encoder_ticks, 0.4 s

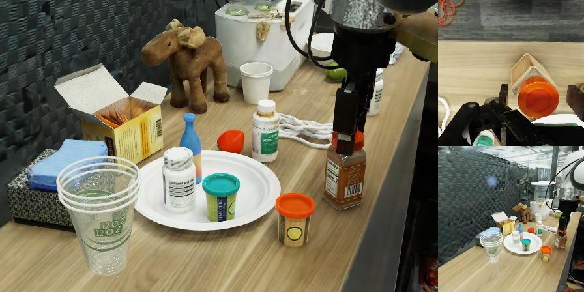R joints -9 -3 -2 -146 -1 143 -18, 444 -84 100, 1 0 -100, -15 99 0, 64. Camera 197 679 504, 45 -76 -47, -86 -51 0
1944,2009,2027,381,2036,3680,1838,64

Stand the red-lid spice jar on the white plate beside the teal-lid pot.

1945,2017,2027,388,2036,3679,1840,6
